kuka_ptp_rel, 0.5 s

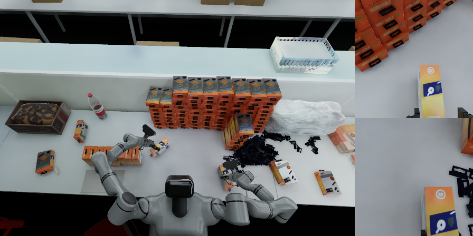R joints -2 69 -122 -112 -134 -54 202, 254 -328 86, 30 7 -95, 23 -97 0, 46. L joints -51 -75 137 69 90 47 -166, 459 170 149, 30 -32 -90, -73 -69 0, 65. Camera -109 14 1395, 54 0 -84, 0 -100 0

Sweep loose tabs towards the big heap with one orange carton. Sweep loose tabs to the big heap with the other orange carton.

R: PTP_REL {A1 -0.51, A2 0.97, A3 0.81, A4 0.76, A5 0.09, A6 -0.20, A7 -1.71}
R: GRIP(65.4)
L: GRIP(65.4)
